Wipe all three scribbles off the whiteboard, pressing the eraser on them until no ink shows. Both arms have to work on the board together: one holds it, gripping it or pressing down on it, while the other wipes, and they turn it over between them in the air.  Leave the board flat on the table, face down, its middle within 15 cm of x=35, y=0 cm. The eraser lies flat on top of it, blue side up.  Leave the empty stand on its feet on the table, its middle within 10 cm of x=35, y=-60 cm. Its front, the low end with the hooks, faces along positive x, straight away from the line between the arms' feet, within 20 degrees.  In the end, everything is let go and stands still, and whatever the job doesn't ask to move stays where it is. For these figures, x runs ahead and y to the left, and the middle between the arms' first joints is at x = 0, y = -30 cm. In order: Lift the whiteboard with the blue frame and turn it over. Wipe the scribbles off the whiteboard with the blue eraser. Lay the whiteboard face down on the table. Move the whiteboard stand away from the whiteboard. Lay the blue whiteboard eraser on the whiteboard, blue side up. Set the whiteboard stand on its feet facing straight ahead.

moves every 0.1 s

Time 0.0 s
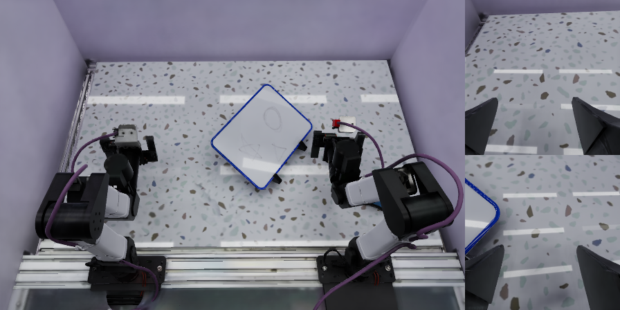C560 R577727390512528595599489491088 L429718388494510599600505505088

R504497494497499500500 L509497496499503497500
R509494488495499501500 L518493493498506494500
R516488479491498502500 L530487488497511489495
R521483473489497502500 L540483484496514485495
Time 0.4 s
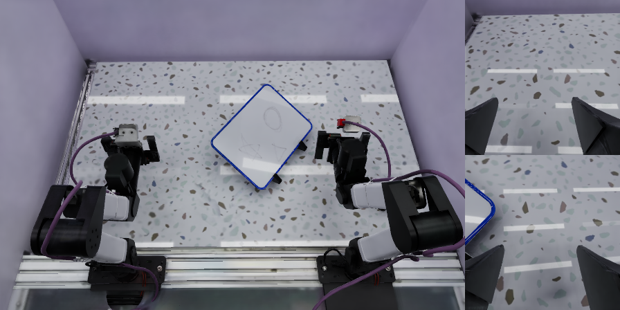C560 R581723387512531594599490491088 L433714386499510600600500501085

R516491475488496502500 L535491485495513487500
R515500470484494502500 L535499484492513487500
R515505467480493501500 L536504485490514487500
R516501469481493501500 L534502486491513487500
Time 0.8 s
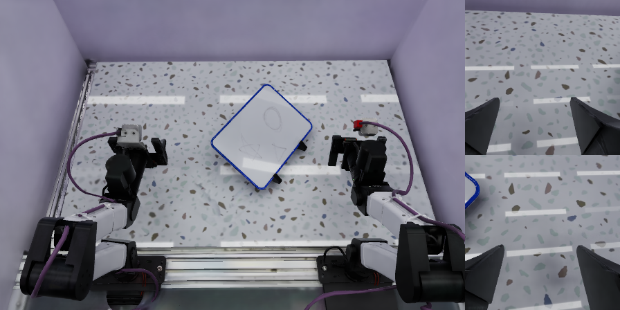C560 R588721378510543590599492492088 L443712382513513598599488489083

R517494468483492502500 L536494486493513486494
R516497466482491502500 L537491487494513486494
R516502464481491503500 L536489488495513486495
R515503461480490503500 L537486489496513486500
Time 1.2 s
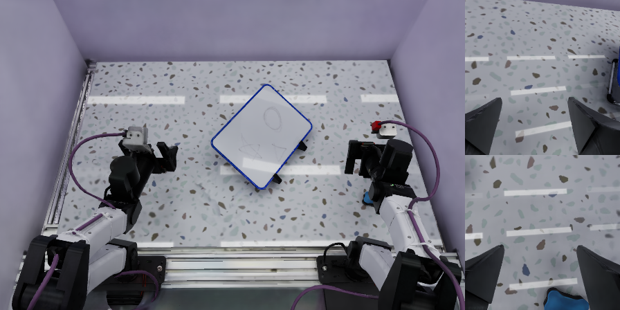C560 R597720369508556582600493495088 L452712377526518595594475478078

R515503461481489504500 L537485489497513485500
R513502462482489503500 L536485490497513485500
R513502462483488504500 L537483490498513485494
R512502461483487504500 L537482490498513484494
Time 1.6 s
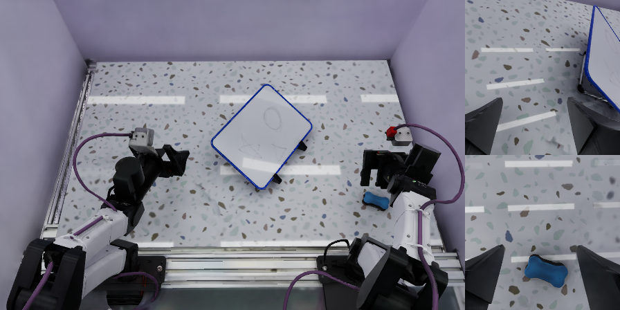C560 R605721358504570571600496499088 L462712373539519590588462470074

R513503464484487504500 L537481490499513485500
R505501475489489504500 L538480489499513484500
R495499487494489503500 L537479490499513484500
R491496496498491502500 L536479491500512485500
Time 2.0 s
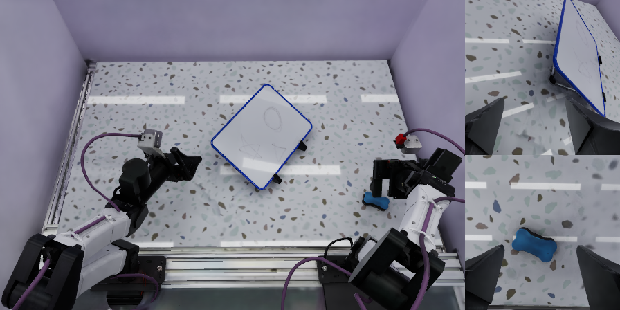C560 R608723350498579562600499505088 L472712369552518584578450463072

R493493500501494501500 L526478496502509488500
R496492503502495501500 L523477498503507489494
R497491504502496501500 L520477499504506489494
R497491504502496501500 L520477498504506490500
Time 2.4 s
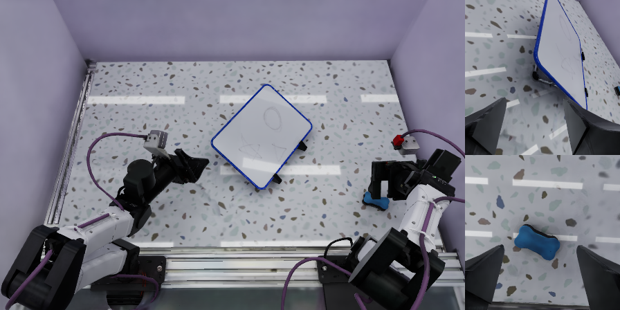C560 R607723349496579561600500507088 L478711366558517580572443460067

R498491504502497501500 L519478499504506491500
R498492504502497501500 L516478499504506491500
R498492504502497501500 L515480500504505492500
R498492504502497501500 L515480500504505492500
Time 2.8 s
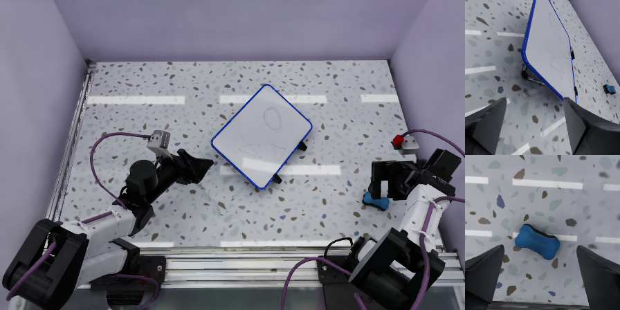C560 R607723349496579561600500508088 L481710365562515577567439458067

R498492504502498501500 L516480499504505492500
R498492505502498501500 L514480500505505493500
R498492505502498501500 L510481501505503495500
R498491505503498501500 L507481502505502496500
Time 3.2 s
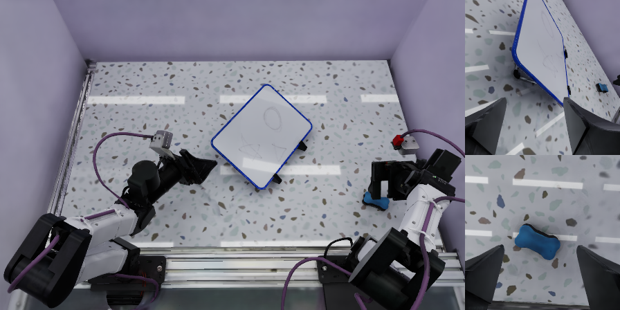C560 R607723349496579561600500508088 L483710364564513575564437456067

R499492504503498501500 L506482502505502496500
R499492504502498501500 L505482503505502496500
R498492505502498501500 L505482503505502496500
R498492504502498501500 L505482503505501497500
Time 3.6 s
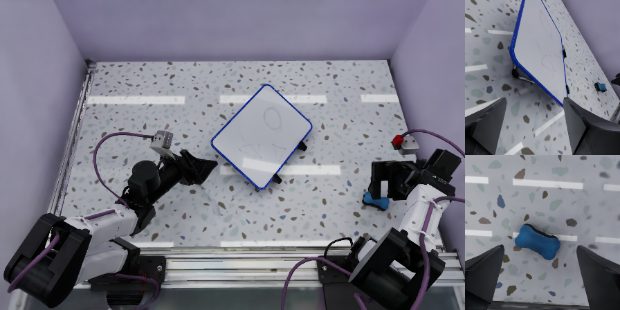C560 R607723349495579561600500508088 L484710364565513575563436456067

R498492504502498501500 L505483503505501497500
R499492504502498501500 L505483504505501497500
R498492504502498501500 L504483504505501497500
R498492504502498501500 L504483504505501497500
R498492504502498501500 L504483504505501497500
R498492504502498501500 L504483504505501497500
R498492504502498501500 L504483504505501497500
R499492504502498500500 L504483504505501497500
R499495503 L503486503505501497500
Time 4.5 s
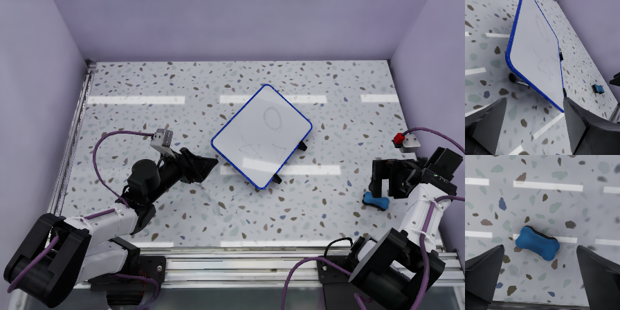C560 R607721350495578562600500508088 L484707365566510575562436454067

R499498501 L502491501503500498500
L501496500
hold
hold
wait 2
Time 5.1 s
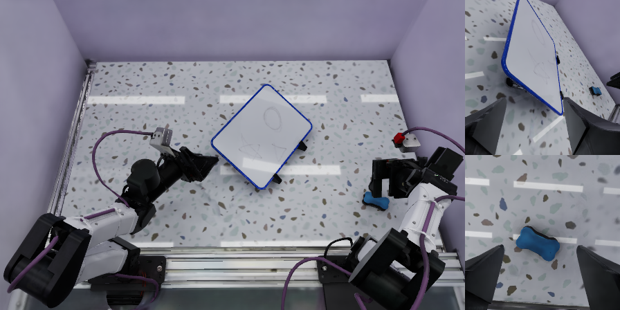C560 R607721350494578562600500509088 L485705365566508575561436453067

R499501500500495500500 L500502500498500498500
R499502499499491499500 L500504501496501497500
R498504498497484498500 L500508502494501494500
R498506497496479497500 L501512502491502492500
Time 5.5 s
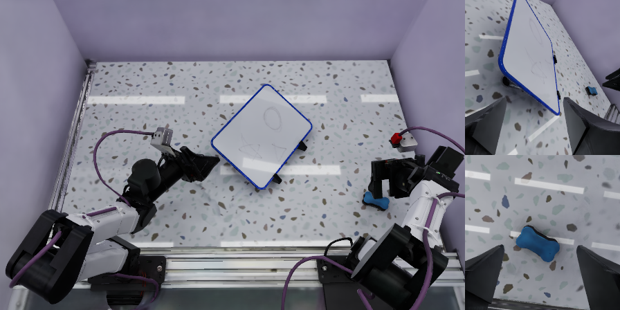C560 R607721351489579560598499519088 L486706365567508574558433454067

R498507496495476496500 L500512503490502491495
R497508495495474496500 L498511503490502490495
R497508493495473496500 L498509502490502489495
R496508492495472496500 L499510501490502489500
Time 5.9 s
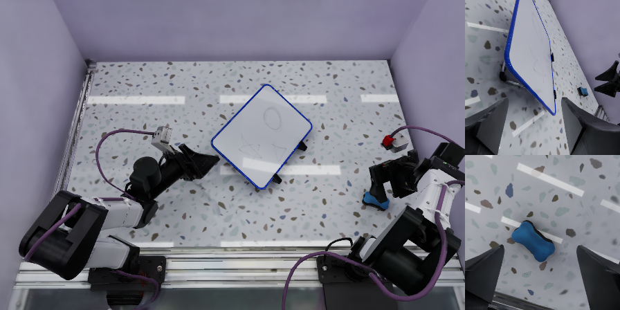C560 R607723350479583552591497542088 L486710367569509572551424460062

R496508492495472496500 L500510501489502488500
R495508491494472497500 L501510502489502488500
R494508491494472497500 L503510504489502488500
R493509490494472497500 L505509507490502489500
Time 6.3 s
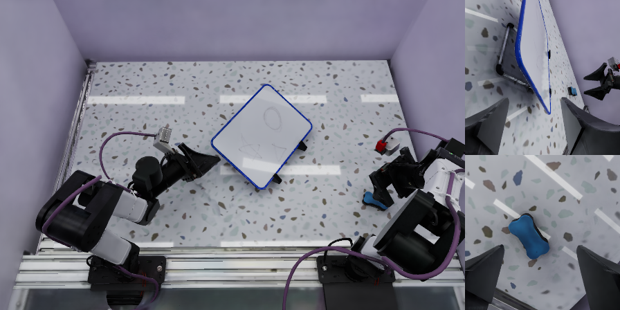C560 R607725350470585542577496564088 L487714368571511570543415470061

R493509489493472497500 L510505512492502489500
R493510488492472496500 L514501518493501489500
R494510488492471496500 L517498521495501490494
R495511486491472495500 L519499520496501492494
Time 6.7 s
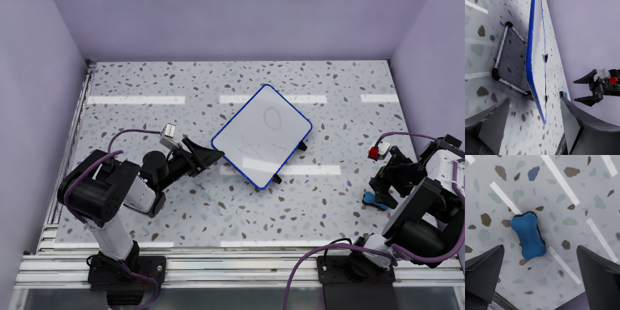C560 R607727350463588531558496582088 L491716374572509569534409476058

R496518486491475496500 L518499517497500495495
R496523486492480496500 L516501514497500497500
R497526486493485497500 L513502511497500498500
R497520487494490498500 L506505509497499499500
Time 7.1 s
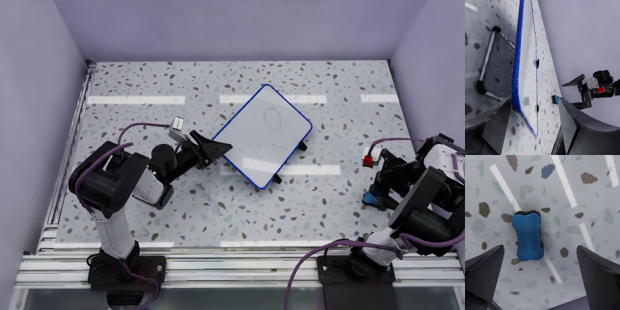C560 R606731349461590521541497591088 L497715378574506567529407476055

R497521487494494499500 L504508508496498500500
R497520488495496499500 L504509506497498500500
R496521488495497500500 L505507507497499500500
R495520487495498500500 L505508507497499501500
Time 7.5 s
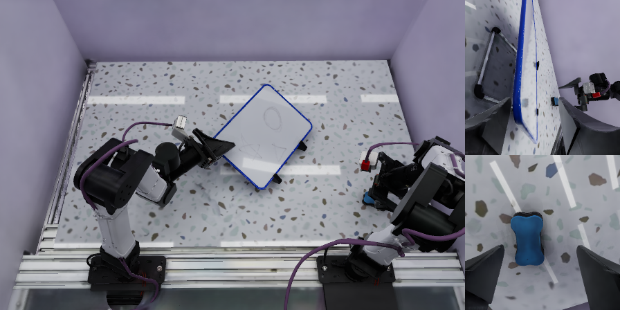C560 R607734349461590519538497592088 L499715379574506567528407477055

R496519488495499500500 L504506507
R496518488495499500500 L504507506497499501500
R496518488495499500500 L504510506496499501500
R496515488494499500500 L502512504496498502500
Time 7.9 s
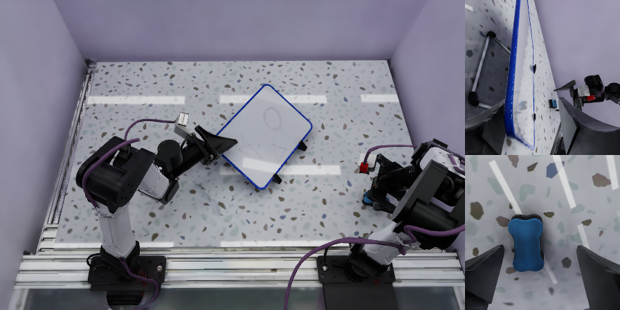C560 R607737349461590519538497593088 L500714381574504567527407476055

R496513488494499500500 L500512503496498502500
R496510488495500500500 L499511501496498502500
R495509487495500500500 L498510502496499502500
R495509487495500500500 L498510502496499502500
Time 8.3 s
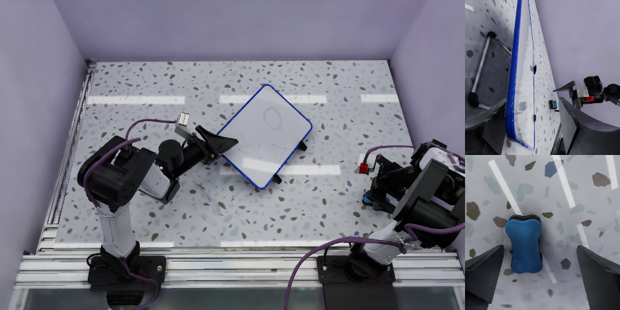C560 R607738349461590519538496593088 L501714381574505567527407477055

R494508486494500500500 L498511501496499502500
R494508487494500500500 L498511501496499502500
R494508486494500500500 L498511501496499502500
R495508486494500500500 L498511501496499502500
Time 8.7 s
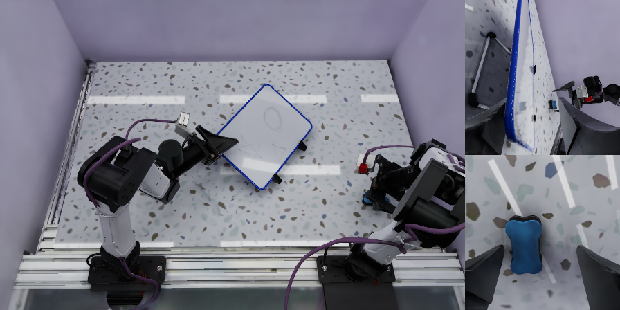C560 R607738349461590519537496593088 L501714381574505567527406477055

R495508486494500501500 L498511501497499502500
R495508486494500501500 L498510501497499502500
R495507486494500501500 L498507501498499502500
R495507486494500501500 L498504501
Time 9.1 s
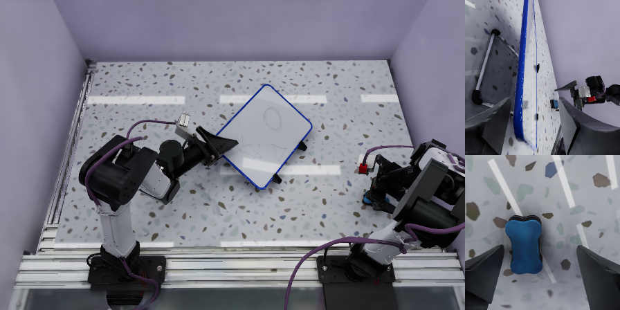C560 R607738349461590519537496593088 L501716381574507567528406479055

R495507486494500501500 L498503501
R495507486494500501500 L498503501
R495508486494500501500 L498502501
R495507487495500501500 L498502501
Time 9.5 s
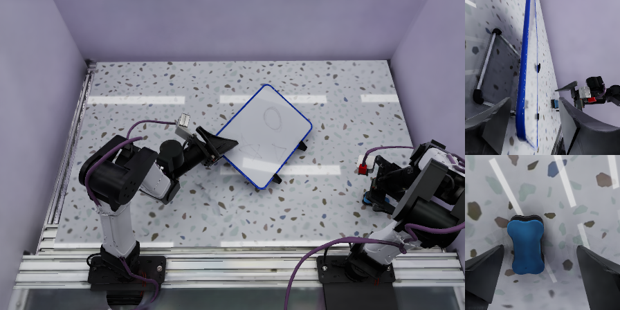C560 R607739348462591518537497593088 L501717381574507567528406479055

R496506489496500501500 L499502501
R497504493497500500500 L499501501
R497503494 L499501501
R497503494 L499501501
R497503494 L499501501
R497503494
R497503494
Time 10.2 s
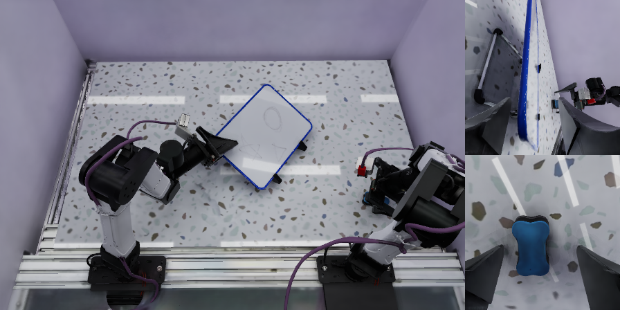C560 R606740347461591517537499593088 L500717381574508567528406480055

R498502495
R498501496
R498501497
R497502494498500500491 L499502501500500500489
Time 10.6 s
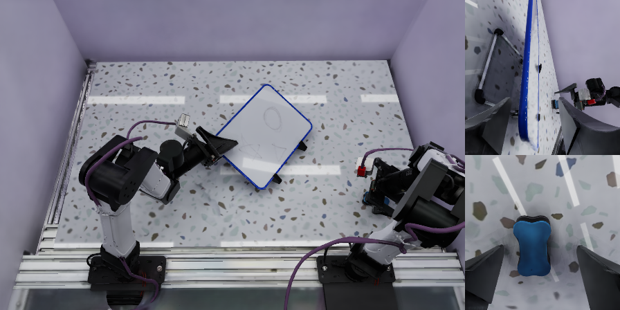C560 R606740347462591516537499593087 L500717381574508567528406480054

R496503490498500500491 L499503500500500500489
R496503491498500500460 L499503500500500500460
R498502493498500500460 L500502499500500500460
R501499497500500499460 L500501500501500500464
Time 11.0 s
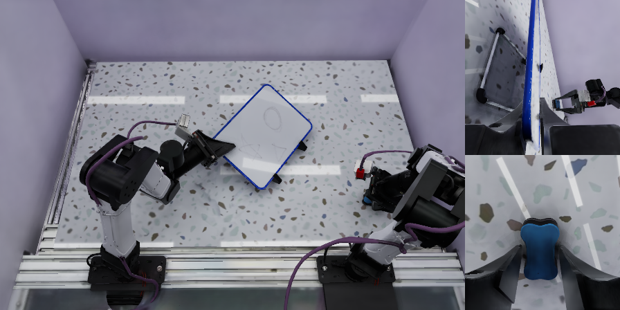C560 R605741345461591515537501593042 L500718381573509567529406481007

R500499498500501499460 L500500500501500500490
R500499498500500500463
R500499498500500500473
R500499498500501499473
R500499498500500500473
R500485498
R500471498500501501490
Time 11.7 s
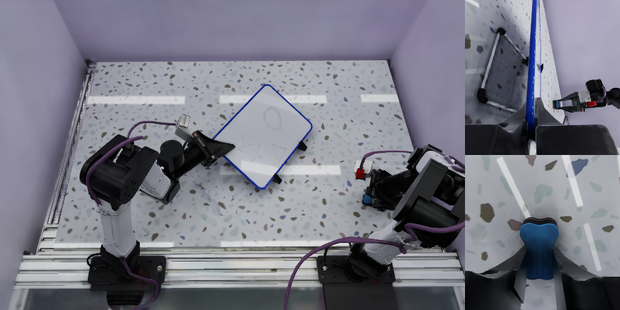C560 R605740345460591514537502593028 L500718381573509567529406481003

R498456499501502501490
R498445502502502501490
R495443500502503502490
R492459495499503504490
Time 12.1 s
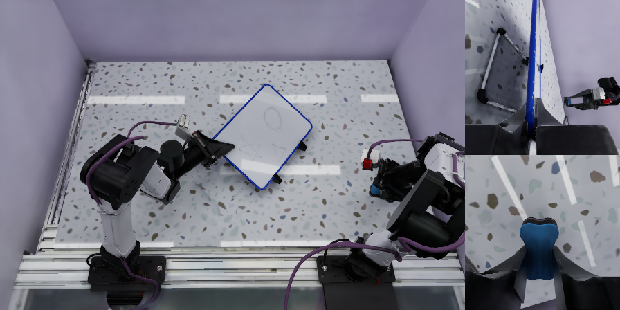C560 R607727347463591517537497593028 L500718382573509567529406480003

R480466497499504506490
R469469502499505508490
R462464508501506508490
R456466515503507508490
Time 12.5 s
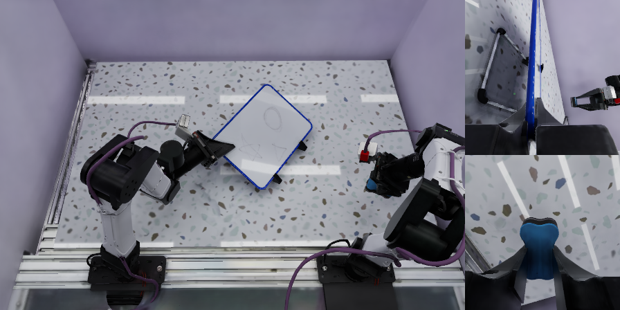C560 R600720348460590517538500593028 L500718382573509567529406480003

R454473516504509508490
R452481517503510509490
R464486514502509508490
R465489516503509508490
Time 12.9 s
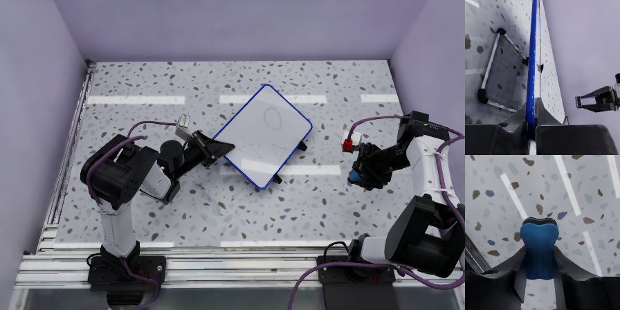C560 R587715351456588518540501591028 L500718382573509567529406480003

R464491519504510507490
R457490522505509507490
R465491519505508507490
R466490520505509507490
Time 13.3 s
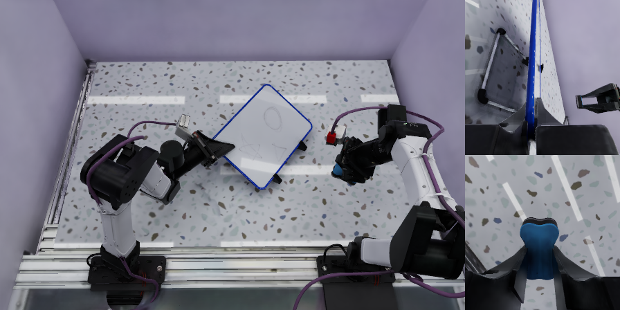C560 R576714355454586521544501590028 L500718382573509567529406480003

R465491521505510508490
R457490524506509508490
R466491520506507506490
R467490522506509506490
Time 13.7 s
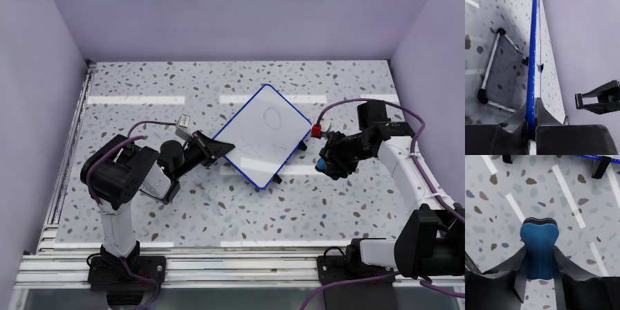C560 R565713358451584524547503588028 L500718382573508567529406480003

R467489524506510506490
R460489527506510506490
R468491523506508505490
R469491527506509505490
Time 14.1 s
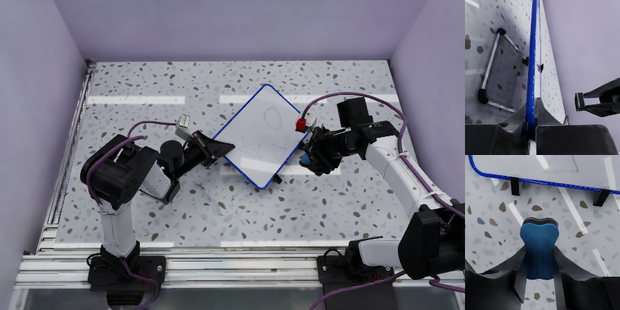C560 R554712361448581527550503587028 L500718382573508567529406480003

R468490530507510505490
R460488533507509506490
R466486529508507505490
R466482533509509506490
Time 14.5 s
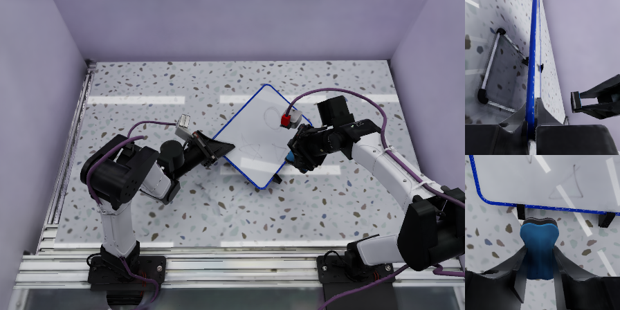C560 R545713364448581528553505584028 L500718382573508567529406480003

R464480536510509507490
R455479538511509508490
R464481533510507507490
R465485533510508507490
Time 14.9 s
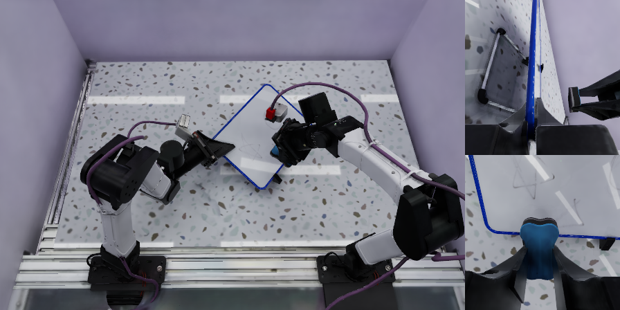C560 R534713369447579531556505583028 L500718382573508567529406480003

R465488534510509507490
R464490533510508507490
R469497529510506507490
R479500526510506507490
